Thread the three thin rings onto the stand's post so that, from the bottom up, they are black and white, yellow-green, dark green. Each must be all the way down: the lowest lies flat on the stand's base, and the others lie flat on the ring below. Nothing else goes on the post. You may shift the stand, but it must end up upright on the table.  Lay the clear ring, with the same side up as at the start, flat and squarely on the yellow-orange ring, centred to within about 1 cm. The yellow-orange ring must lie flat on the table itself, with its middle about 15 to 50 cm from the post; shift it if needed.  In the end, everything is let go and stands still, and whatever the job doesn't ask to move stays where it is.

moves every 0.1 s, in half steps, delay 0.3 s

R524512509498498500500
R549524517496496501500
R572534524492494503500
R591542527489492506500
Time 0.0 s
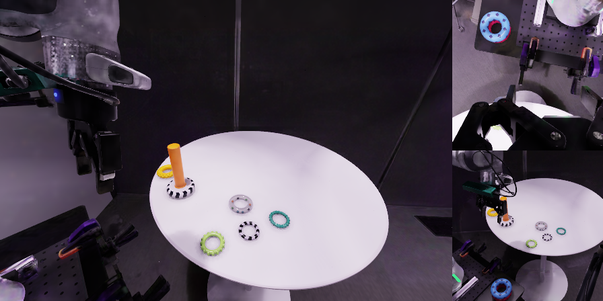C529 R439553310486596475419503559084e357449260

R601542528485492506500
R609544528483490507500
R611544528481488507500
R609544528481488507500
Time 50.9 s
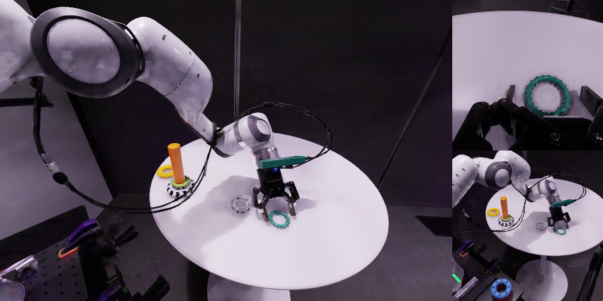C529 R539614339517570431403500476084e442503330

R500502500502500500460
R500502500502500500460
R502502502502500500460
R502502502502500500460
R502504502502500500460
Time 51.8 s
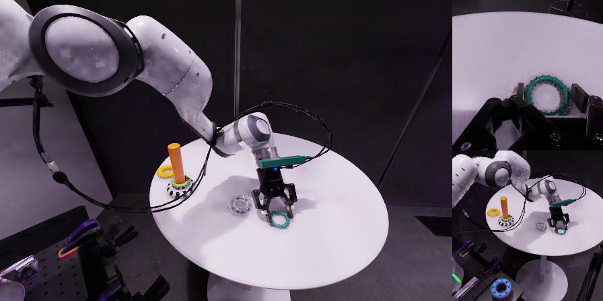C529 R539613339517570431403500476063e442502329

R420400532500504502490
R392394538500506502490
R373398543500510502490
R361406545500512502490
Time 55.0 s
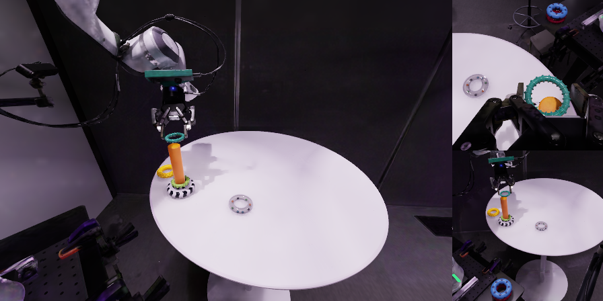C529 R457558373510569429401502489063e403459325

R481532523505508505490
R483530525505508505490
R483524525505508505490
R484520527505508505490
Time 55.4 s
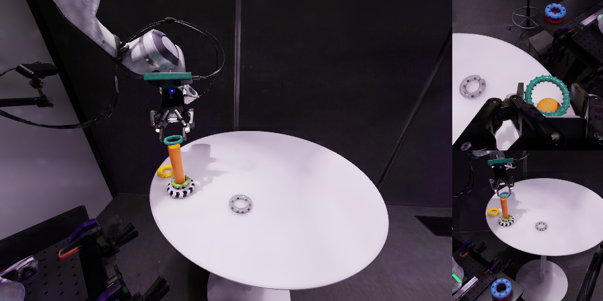C529 R456560372509569428401502489063e403460325

R486516526505508503490
R485514524505506503490
R485514524505506505490
R489512522503506504490
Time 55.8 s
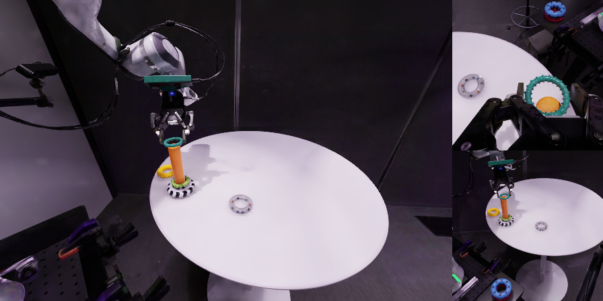C529 R456562372509569428401502490063e403460326

R497508519
R502504514
R503500508
R502496502
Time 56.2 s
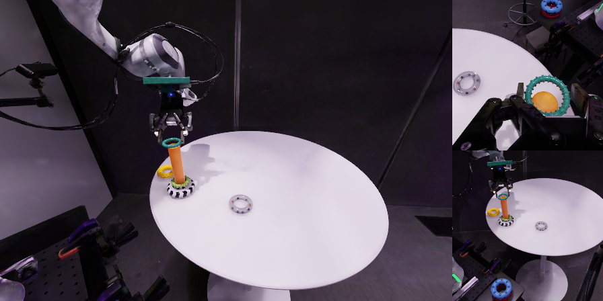C529 R454563374507570429400501491063e403460327

R499494496
R499492494
R497494494
R497496496
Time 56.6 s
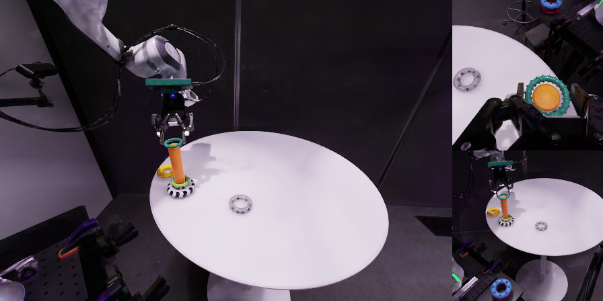C529 R454564376506571430400501492063e404462328

R497498496
hold
hold
hold
